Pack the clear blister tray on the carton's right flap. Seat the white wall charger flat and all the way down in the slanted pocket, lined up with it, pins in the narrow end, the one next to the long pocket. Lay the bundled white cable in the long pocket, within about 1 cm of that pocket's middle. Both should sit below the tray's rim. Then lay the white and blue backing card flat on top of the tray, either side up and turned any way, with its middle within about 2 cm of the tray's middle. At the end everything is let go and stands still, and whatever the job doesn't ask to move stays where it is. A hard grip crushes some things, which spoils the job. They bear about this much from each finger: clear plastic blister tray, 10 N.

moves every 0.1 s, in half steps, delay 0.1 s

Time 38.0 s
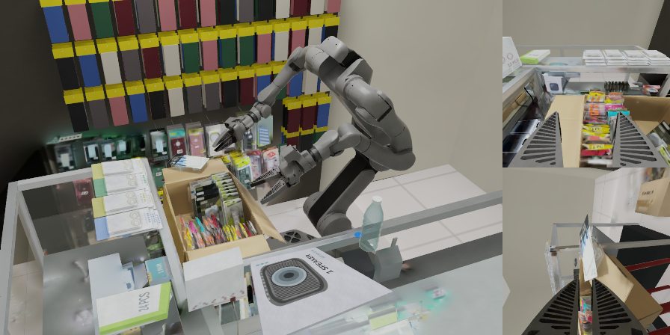C534 R456798729434527430523596516021e574715796 L507760589417547471466499594099e654745622

hold
hold
hold
hold
hold
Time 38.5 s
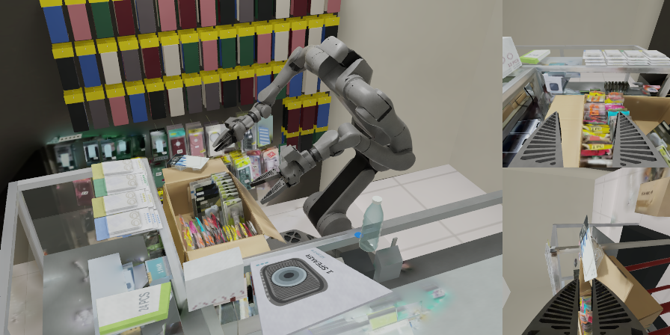C534 R456798729433527431523596515021e574715796 L507760589417547471466499594099e654745622

hold
hold
hold
hold
hold
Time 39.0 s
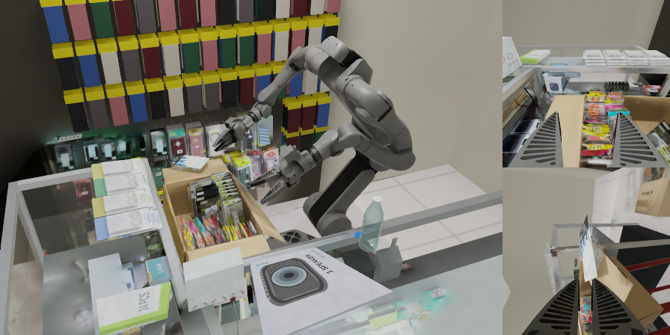C534 R456798729433527431523596515021e574715796 L507760589417547471466499594099e654745622

hold
hold
hold
hold
hold
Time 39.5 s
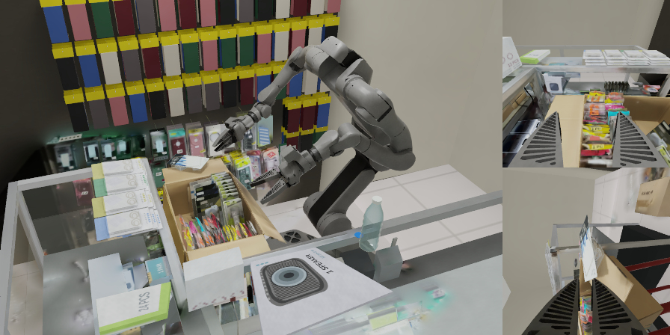C534 R456798729433527431523596515021e574715796 L507760589417547471466499594099e654745622

done
